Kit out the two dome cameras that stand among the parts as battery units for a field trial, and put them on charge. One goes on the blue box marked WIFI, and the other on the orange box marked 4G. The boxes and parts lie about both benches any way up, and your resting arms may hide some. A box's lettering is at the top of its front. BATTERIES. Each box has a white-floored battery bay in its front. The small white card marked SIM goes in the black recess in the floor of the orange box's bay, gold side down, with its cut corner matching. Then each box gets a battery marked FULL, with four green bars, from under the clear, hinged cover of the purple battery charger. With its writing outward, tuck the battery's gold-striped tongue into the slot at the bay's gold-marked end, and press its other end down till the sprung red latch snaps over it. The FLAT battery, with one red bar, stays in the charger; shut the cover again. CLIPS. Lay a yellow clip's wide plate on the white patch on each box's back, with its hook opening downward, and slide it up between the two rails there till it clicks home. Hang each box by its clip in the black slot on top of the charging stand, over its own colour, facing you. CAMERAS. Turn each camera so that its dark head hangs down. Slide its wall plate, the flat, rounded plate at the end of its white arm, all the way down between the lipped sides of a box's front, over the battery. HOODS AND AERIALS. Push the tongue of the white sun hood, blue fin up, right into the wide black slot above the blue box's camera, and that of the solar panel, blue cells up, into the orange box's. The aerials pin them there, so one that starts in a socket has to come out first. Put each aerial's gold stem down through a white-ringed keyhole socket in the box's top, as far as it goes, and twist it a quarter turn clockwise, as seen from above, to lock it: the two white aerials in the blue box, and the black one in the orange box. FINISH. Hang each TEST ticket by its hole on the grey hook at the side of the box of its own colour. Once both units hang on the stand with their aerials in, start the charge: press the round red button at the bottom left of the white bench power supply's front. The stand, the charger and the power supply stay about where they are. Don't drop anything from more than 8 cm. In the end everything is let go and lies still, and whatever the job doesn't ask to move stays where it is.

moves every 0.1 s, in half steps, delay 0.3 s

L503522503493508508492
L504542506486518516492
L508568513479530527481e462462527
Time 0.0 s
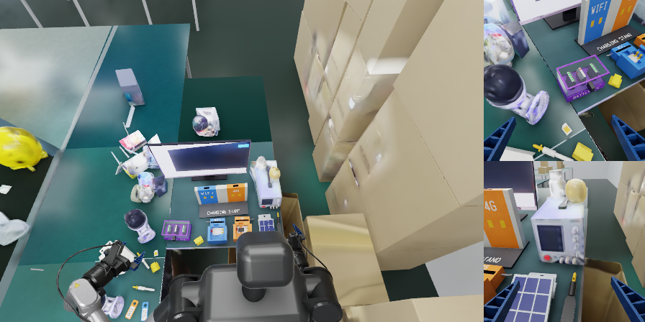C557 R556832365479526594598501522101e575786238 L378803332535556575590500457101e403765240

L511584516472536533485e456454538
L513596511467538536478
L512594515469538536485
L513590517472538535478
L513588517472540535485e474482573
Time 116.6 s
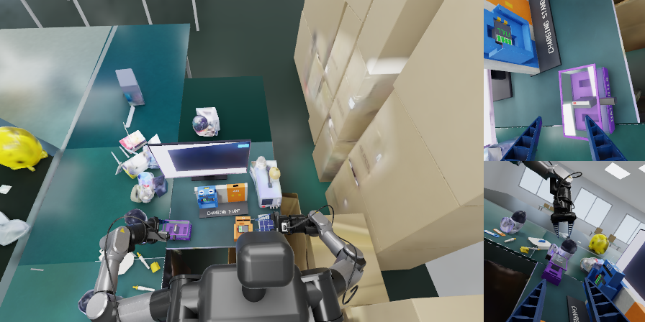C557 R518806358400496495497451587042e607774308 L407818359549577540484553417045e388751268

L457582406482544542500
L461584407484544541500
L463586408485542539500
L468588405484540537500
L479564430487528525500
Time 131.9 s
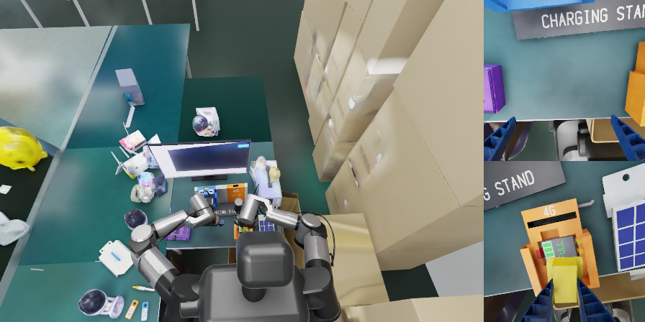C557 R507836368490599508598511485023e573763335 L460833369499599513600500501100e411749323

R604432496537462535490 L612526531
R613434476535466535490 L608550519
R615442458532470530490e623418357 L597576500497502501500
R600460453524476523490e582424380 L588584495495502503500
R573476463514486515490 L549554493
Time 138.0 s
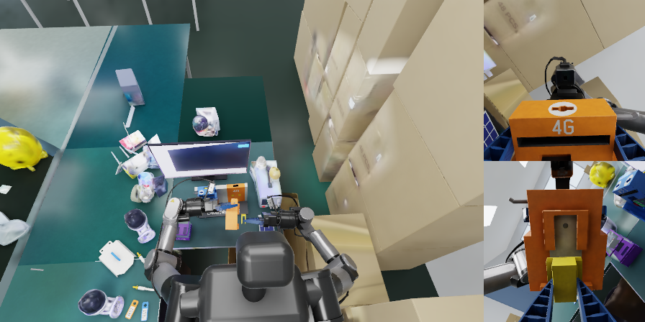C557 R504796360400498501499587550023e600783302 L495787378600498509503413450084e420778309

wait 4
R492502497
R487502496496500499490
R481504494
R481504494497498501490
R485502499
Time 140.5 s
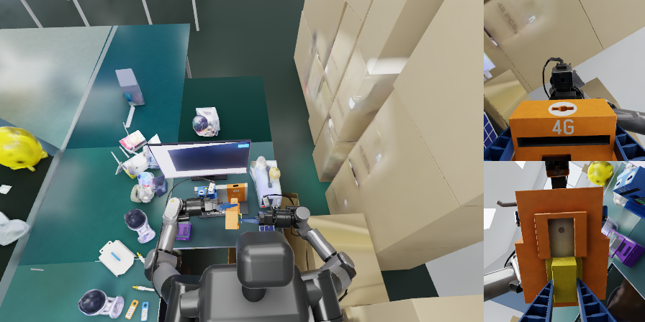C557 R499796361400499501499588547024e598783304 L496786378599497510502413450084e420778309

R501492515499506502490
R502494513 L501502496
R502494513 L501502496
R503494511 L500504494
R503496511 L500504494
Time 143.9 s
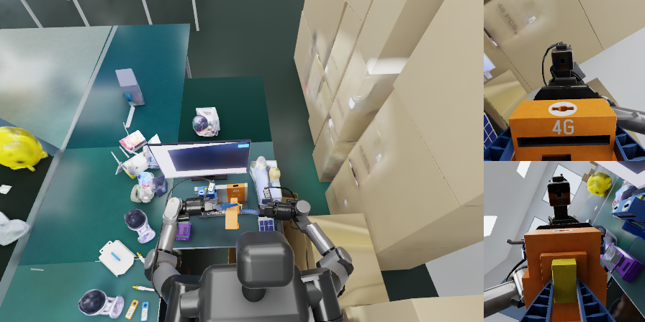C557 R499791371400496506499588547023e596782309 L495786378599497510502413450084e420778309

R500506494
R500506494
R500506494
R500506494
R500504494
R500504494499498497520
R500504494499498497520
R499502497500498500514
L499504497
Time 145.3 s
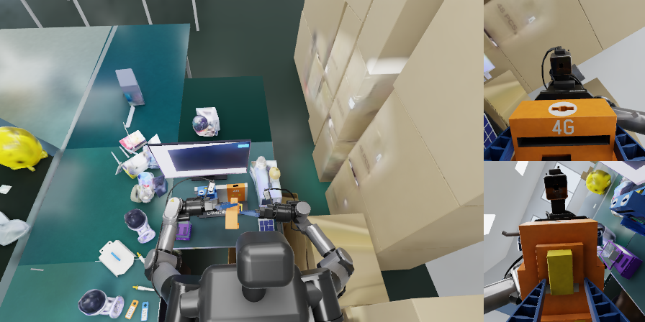C557 R499792369400497505500588547041e597782308 L496786378599497510502414450084e420778310

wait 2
R528502499
R556502497
R589520498503506484500
R606532497507510471500
R610546498513514454500
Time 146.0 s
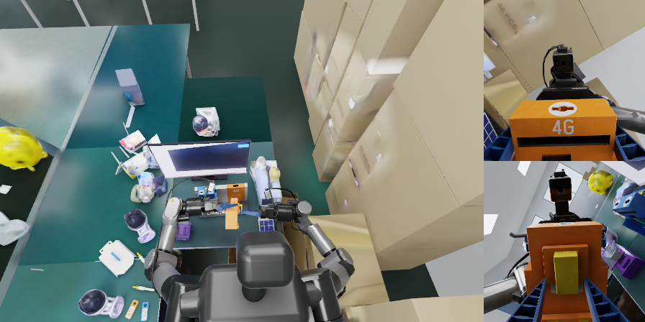C557 R502791369400496505499588548041e599781307 L495786378599497510502413450084e420778309

R606556497515518442500e579442446
R605556495516518440500e573436444
R605554495517516440500
R606556493516516440500
R604554492516516440500
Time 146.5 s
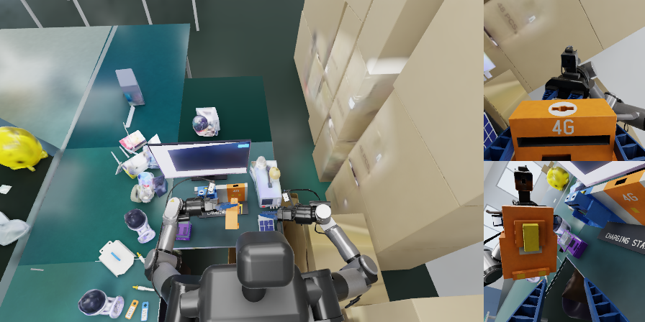C557 R528801370406530518535577554041e616769298 L496786378599497510502413450084e420778309

R604556490516516440500
R603556488514516439500e528416480
R597556486513514441500e516446484
R556532489507506465500
R561534488508508463500
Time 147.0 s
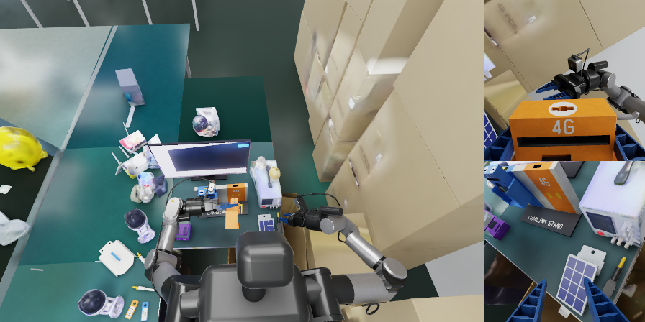C557 R555814371439569539576538552041e629748289 L496786378599497510502413450084e420778309

R563532493508510463500
R545526492507506473500
R518512496504502489500
R504506495
hold
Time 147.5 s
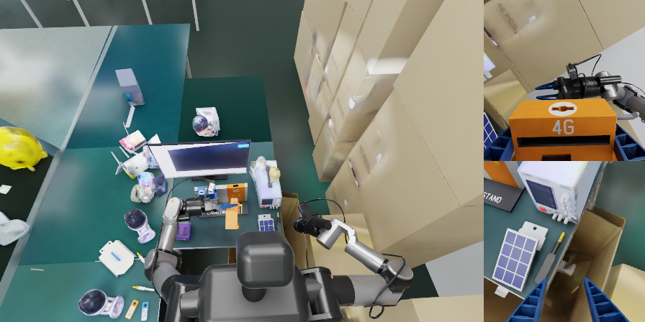C557 R573823370471581551589503546041e631743286 L496786378599497510502413450084e420778309

R499502496
R501502496
hold
hold
hold
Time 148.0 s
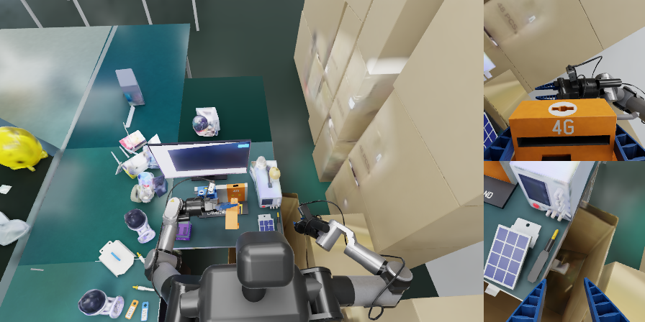C557 R574824369473581552589500546041e630744285 L496786378599497510502413450084e420778309

L470500496
L439502495
L396500497
L373500494
L426506520515474513490e434470457
L491520539524454529490
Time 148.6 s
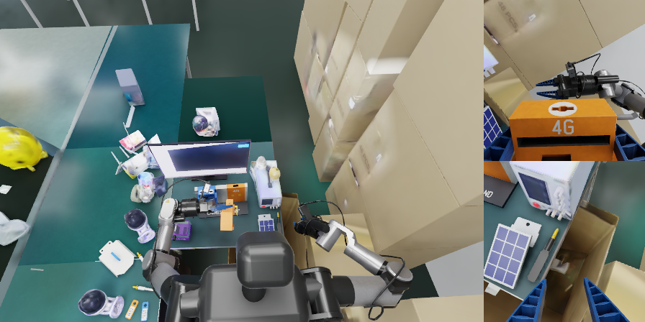C557 R574824369473582551589500546041e630744285 L487787376600497508502413450084e417777308

L531520533530450531490
L533520540530448529490
L537516540530448529490
L536516539530446529490
L536520533523458526490
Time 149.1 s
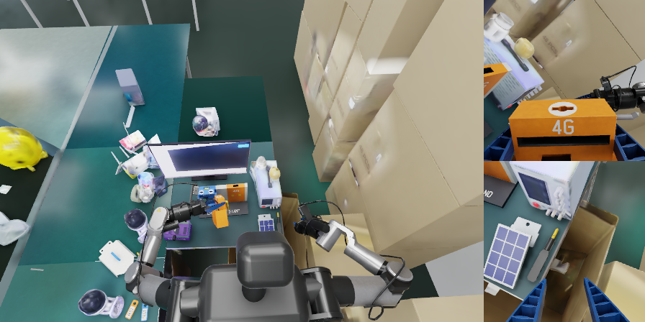C557 R574824369474582551589500546041e630744285 L479791385591510541535427441084e405773295

L524508516518472516490
L535490514521480513490
L518504516518476516490
L513518530522462528490
L518524540525450532490
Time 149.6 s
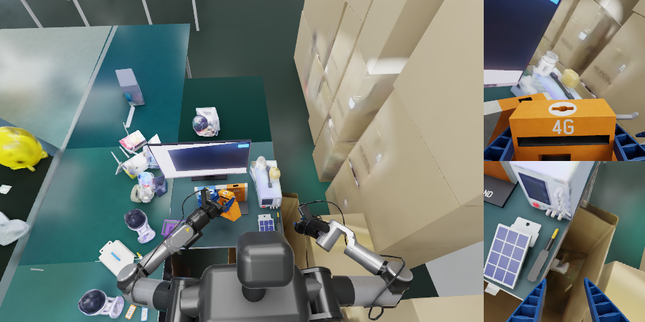C557 R574824369474582551589500546041e630744285 L486794394565514575570449449084e401769292

L538514538529450528490
L531514540529448526490e625608529
L524516542531446527490e644602516
L518516542531446527490
L513510530522462522490
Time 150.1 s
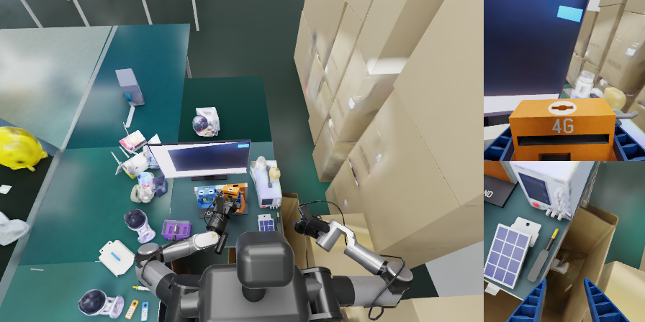C557 R574824369474582551589500546041e630744285 L490799403527506596595481475084e413771309

L513502519515476513490
L503496511508488507490
L503494505
L497492501
L497494501
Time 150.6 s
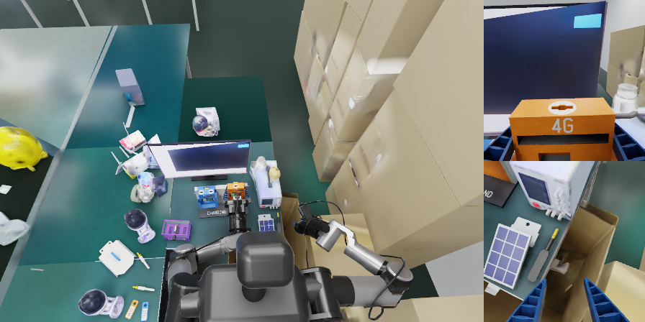C557 R574824369474582551589500546041e630744285 L493802411493489599600500507084e442786313

L497494501
L497494501
L497494501
hold
hold
hold
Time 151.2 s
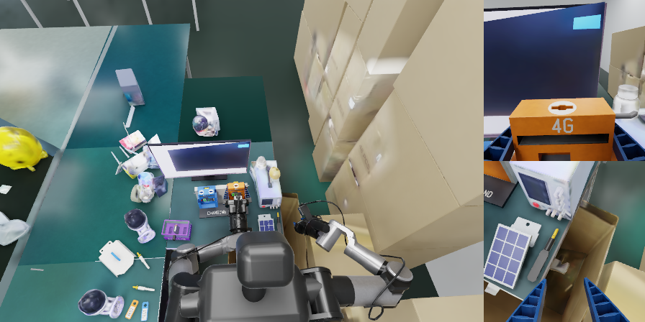C557 R574824369474582551589500546041e630744285 L493802411493488599600501507084e444786313

hold
L499504502
L499506504
L501510504
L505510504498502499490
L504510501
L502510501
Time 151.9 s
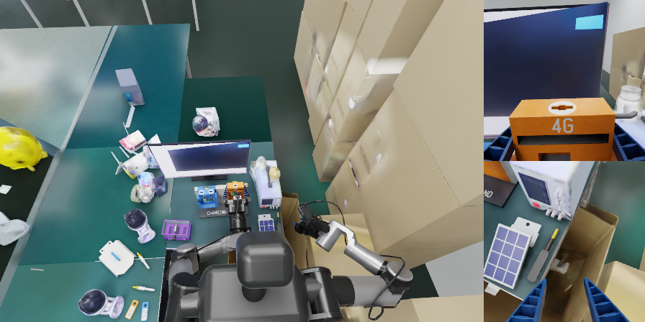C557 R574824369474582551589500546041e630744285 L492802412492487599600501508084e444786313

L502512501
L504512499
L504512499
L503514499
L503514499
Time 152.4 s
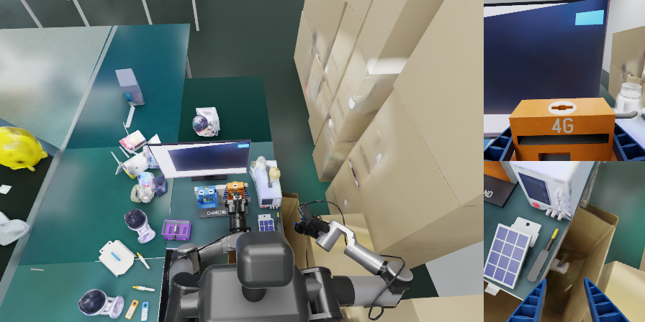C557 R574824369473582551589500546041e630744285 L493804413493488599600501508084e444786313

L503512497
L503512497
L503514499e506496508
L503516499e506496508
L504512499
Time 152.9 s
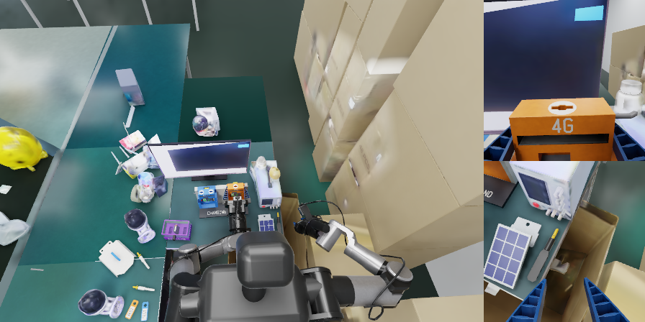C557 R574824369473582551589500546041e630744285 L493806413493488599600501507084e446786313

L503512499
L503510499
L503510499
L503512499
L503512499
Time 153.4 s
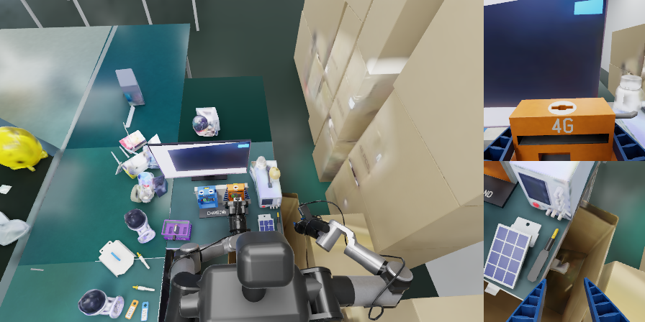C557 R574824369473582551589500546041e630744285 L493809412493488599600501507084e447786314

L503514499
L503514499
L503514499
L503514499
L503514497
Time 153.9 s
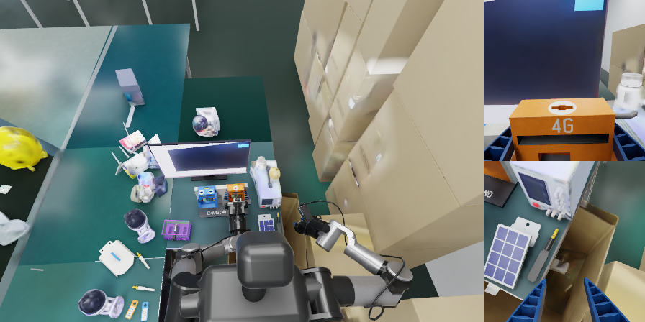C557 R574824369473582551589500546041e630744285 L493811413493488599600501507084e448786313

L503514497
L503514499
L503512499
L503510499e504496508
L503510497e504494508
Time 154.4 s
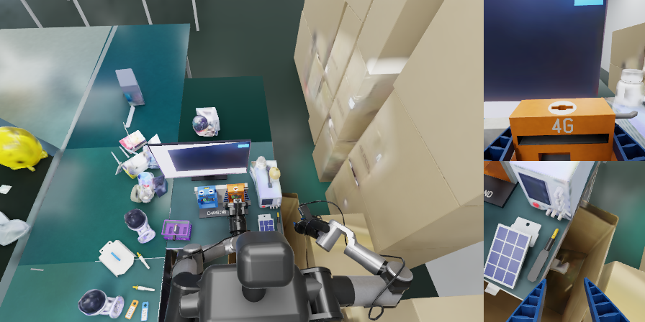C557 R574824369473582551589500546041e630744285 L493813413493488599600501507084e450787313

L503508499
L500508500
L500508500
L501510498
L501512498
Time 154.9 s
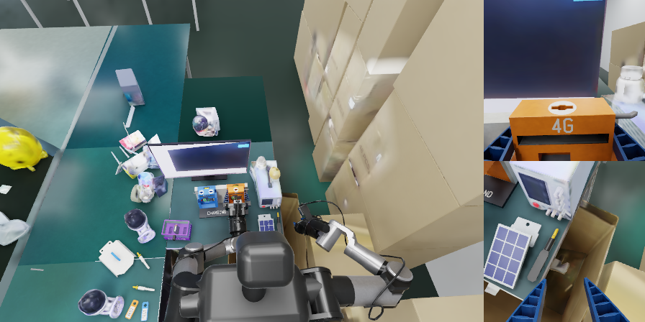C557 R574824369473582551589500546041e630744285 L493815413493488599600501507084e451786314

L501512498
L500500500500500500490
hold
hold
hold
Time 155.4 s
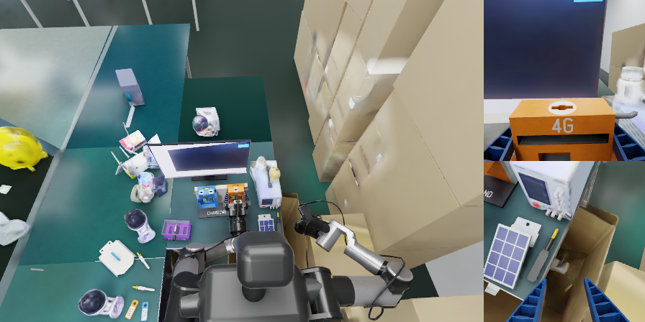C557 R574824369473582551589500546041e630744285 L493815413493487599600501507084e451786314

L500502500500500500518
L500502500500500500518
L500502500500500500514
L501504498
hold
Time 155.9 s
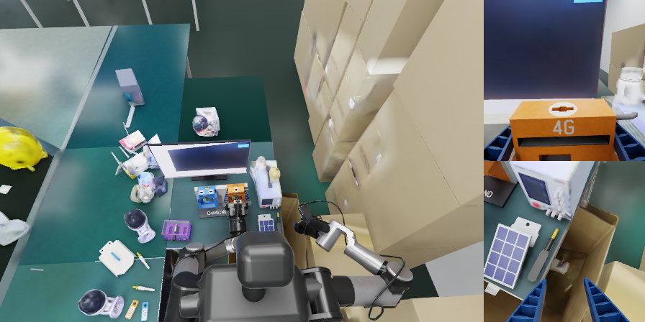C557 R574824369473582551589500546041e630744285 L493815413493487599600501507093e451786314

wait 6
L501504471
L504508442
L486514415496496492500
L464514404494494485500
L428516411490488472494
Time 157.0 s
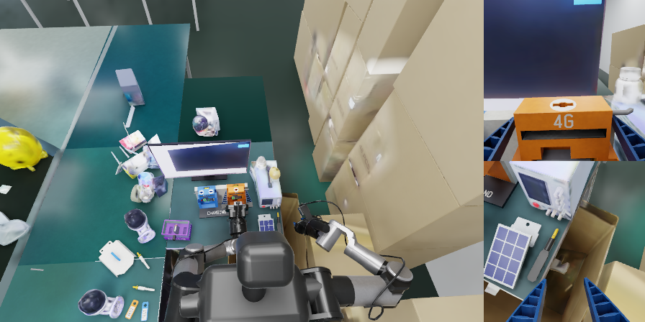C557 R574824369473582551589500546041e630744285 L493815409493486599600501507101e449787312

L401514423485482461494
L386510431482480458491e414508421
L386510431482480460495e417504412
L383514426480478460492
L388514425477478461494
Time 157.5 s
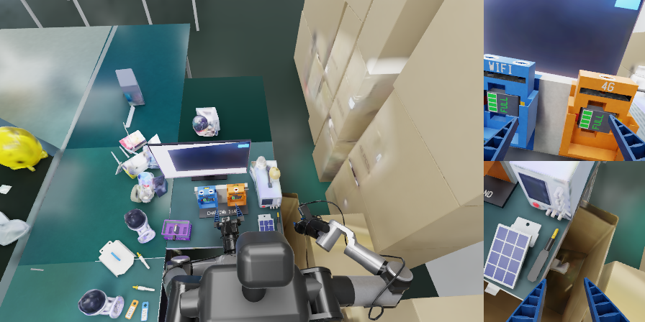C557 R574824369473582551589500546041e630744285 L478818387481497598596479518094e435791300

L390514426476476463492
L392514426476476465494e433466415
L393516423473474466491e438460412
L392518420471472465494
L395516421470470469491
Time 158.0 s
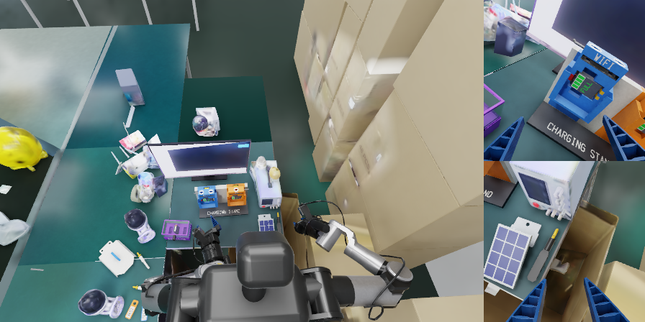C557 R574824369473582551589500546041e630744285 L450822369467525591578453542082e414786281

L395516421471470472494
L398518420471468474491e450426448
L399520418468466477493e456422454
L403522417468460477490
L403522417466458481493
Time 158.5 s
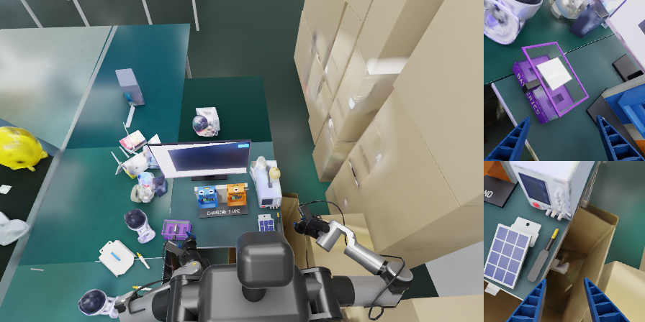C557 R574824369473582551589500546041e630744285 L424828348458559569547450572069e399771265

L407524417465456484489
L407526417465452486492
L412530416466446489492e495482496
L415532419468444494495e502504501
L428536419470442496500
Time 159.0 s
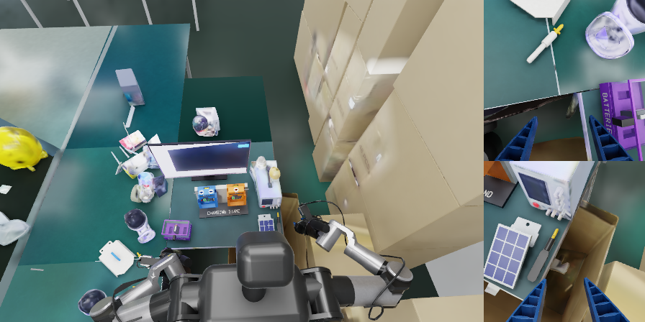C557 R574824369473582551589500546041e630744285 L400836324453584527506472596053e391754259

L433536423472440501500
L442538428475438505500
L448540428477438507500
L457542431478438510500e509532537
L461542432481438513500e510530541
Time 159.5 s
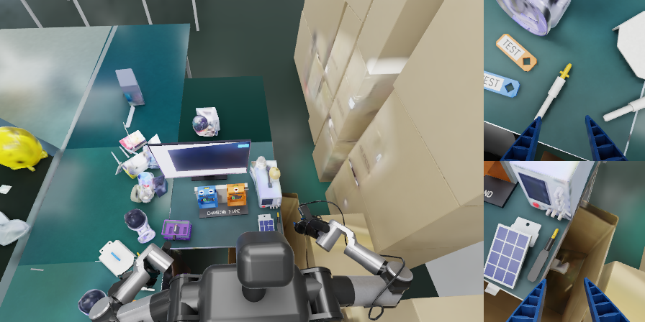C557 R574824369473582551589500546041e630744285 L380845302455587477455500589047e391756261

L464540436484440516500
L471542436486438518500
L481532456489454513500
L489520475494472511500
L494510492498488506500e499498516
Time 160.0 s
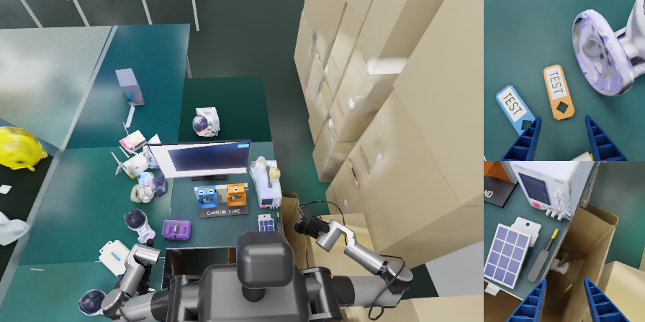C557 R574824369473582551589500546041e630744285 L369856283470575441413504550047e394765269

L500504500e495492509
L496498505
L499498504
L499498504
L499498504
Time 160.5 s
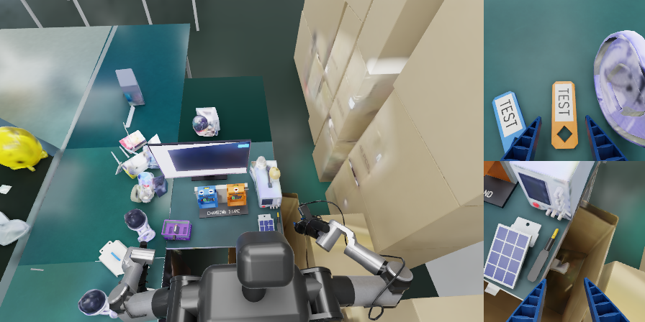C557 R574824369473582551589500546041e630744285 L367860277477570433406500533047e397769274

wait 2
L498502499
L499504496
L498506493
L499508491
L498506493
L498506493e492488506
L499508491500498500500e492486506
L494504492
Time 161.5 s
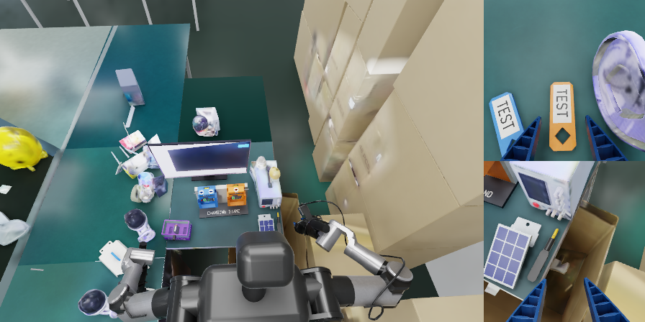C557 R574824369473582551589500546041e630744285 L367860277477571433406500533047e397769274

L496506492
L499504496
L500506494
L499508491
L499508489
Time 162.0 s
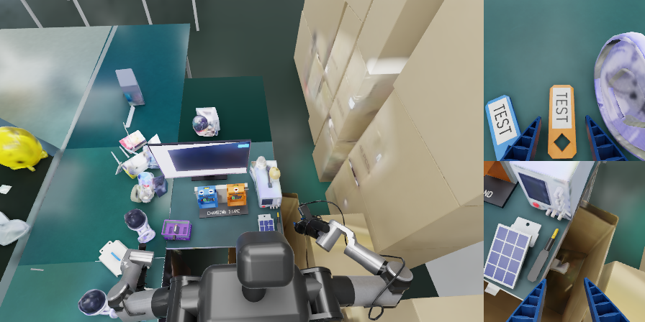C557 R574824369473582551589500546041e630744285 L366861276477571433405500532047e396768274

L501506492
L499508496e496494505
L499508496e496494507
L497504497
L501506498
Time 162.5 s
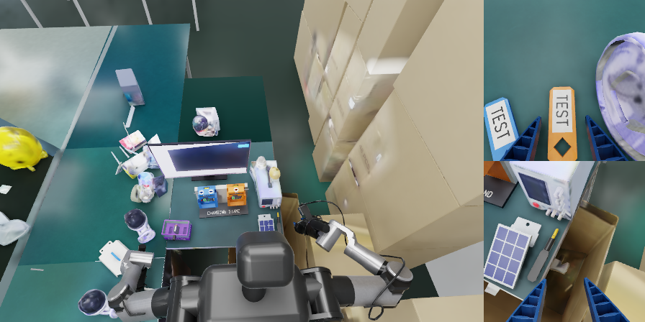C557 R574824369473582551589500546041e630744285 L366863274478571433405500532047e396768274

L500506500
L500508500
L501506498
L501506498
L501508498
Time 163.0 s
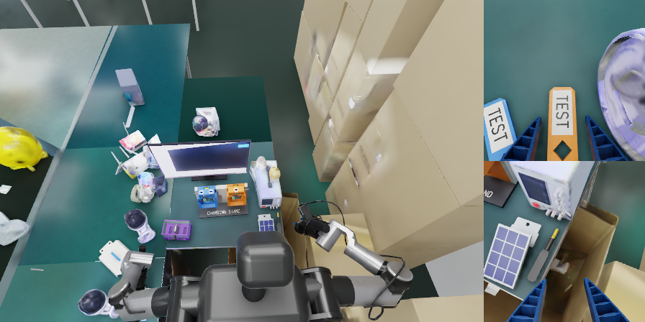C557 R574824369473582551589500546041e630744285 L366864274477571433405500532047e396768276

L501508498
L500500500
hold
hold
hold
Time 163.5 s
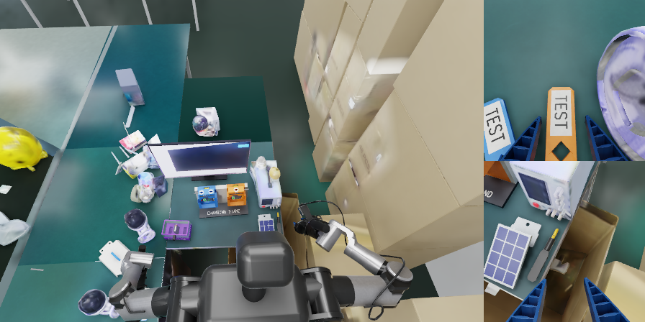C557 R574824369473582551589500546041e630744285 L365864274477570433405500532046e396768276

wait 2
L500500500500498500495
L500500500500498500495
L500500500500500500494
L501500503500500500494
L500500500500500500494
